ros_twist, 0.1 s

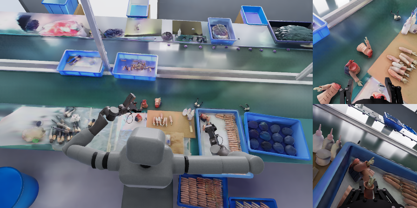R 381 -462 76, 94 1 -34, 15 -90 40, 18. L 467 103 153, 55 -61 -58, -74 -67 0, 69. Camera -167 -36 1328, 49 0 -87, 5 -100 2

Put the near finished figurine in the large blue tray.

right_twist: {linear: {x: -0.002, y: 0.001, z: -0.025}, angular: {x: 0.00, y: 0.00, z: 0.00}}
right_gripper: {position: 0.000}
left_twist: {linear: {x: 0.000, y: 0.000, z: 0.000}, angular: {x: 0.00, y: 0.00, z: 0.00}}
left_gripper: {position: 0.070}
